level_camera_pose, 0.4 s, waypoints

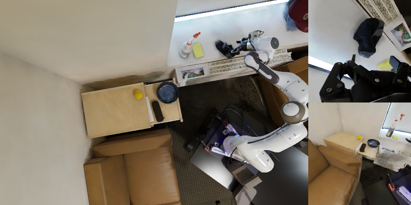R 586 1412 515, -36 90 27, -61 -1 -79, 89. Camera 1579, -2 100 6, 100 2 0
R647853379464590527439499421089

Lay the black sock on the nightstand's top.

R635881387467590529434499425089
